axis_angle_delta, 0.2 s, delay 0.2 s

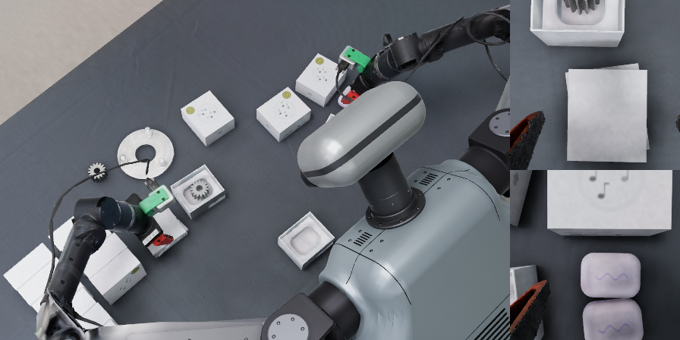R 393 -350 70, 41 9 -91, 22 -98 0, 91. L 432 234 75, -4 -43 -90, -100 9 1, 91. Camera -81 399 1390, 32 -28 -90, -66 -75 0

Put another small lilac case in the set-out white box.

right position: 0.0 0.0 0.0; gripper: 9.2
left position: 0.1 0.3 -0.1; rotation: 0.39 -0.57 0.72 0.3; gripper: 9.2
